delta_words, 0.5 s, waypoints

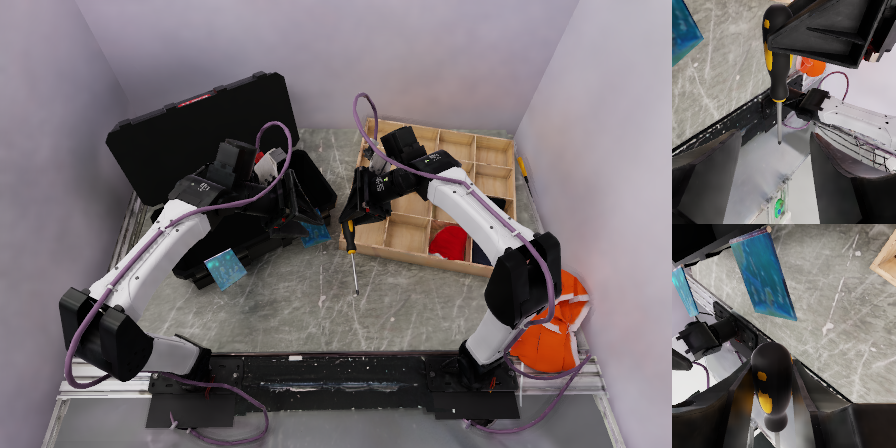R 37 752 470, -70 70 11, 71 69 13, 27. L -44 698 421, 79 57 21, 58 -81 1, 53. Camera 956, 1 86 52, 100 -1 0

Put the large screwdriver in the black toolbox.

R left 23 up 15 away 9 tipnear 4 cw 4 tipleft 9 close 27 L right 2 down 7 near 1 tipnear 2 ccw 1 open 1
